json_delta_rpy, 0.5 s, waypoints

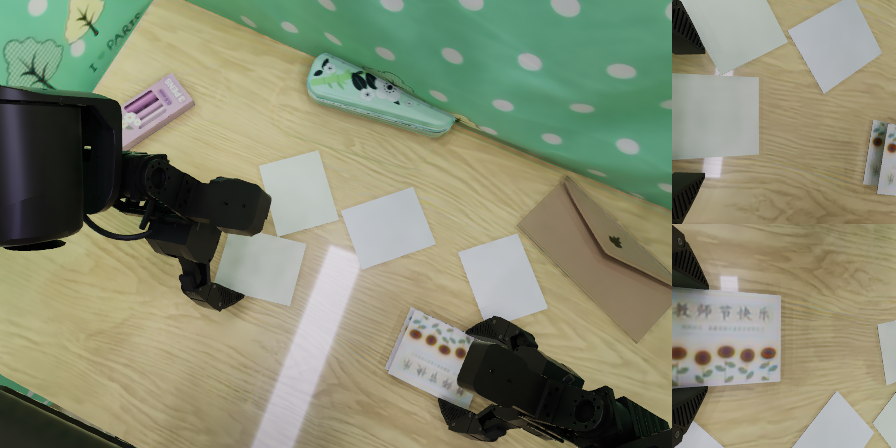R 245 -219 16, 2 40 -92, 100 -5 0, 88. L 276 86 32, 5 -35 -94, -99 -14 0, 102. Camera 184 -72 765, 23 9 -97, 38 -93 0

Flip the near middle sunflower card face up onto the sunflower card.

{"right": {"position": {"x": 1.6, "y": 1.9, "z": -2.0}, "rotation": {"roll": 0.0, "pitch": -0.2, "yaw": 0.2}, "grip": 0.72}, "left": {"position": {"x": -2.3, "y": -0.9, "z": -9.1}, "rotation": {"roll": 0.3, "pitch": 0.4, "yaw": 0.0}}}
